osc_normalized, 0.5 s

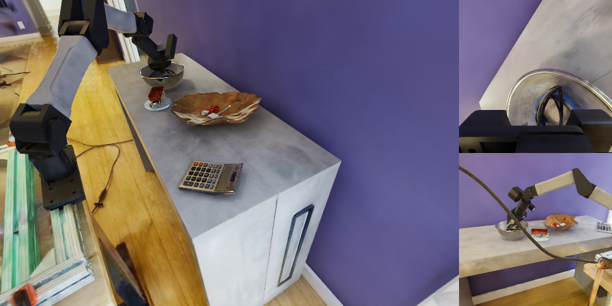R 436 493 76, 61 22 -76, -53 -59 -60, 30. Camera 118 -530 433, 41 65 -64, 83 -56 -4

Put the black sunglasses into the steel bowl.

[-0.033, -0.032, 0.470, 0.081, -0.069, 0.000, -0.62]
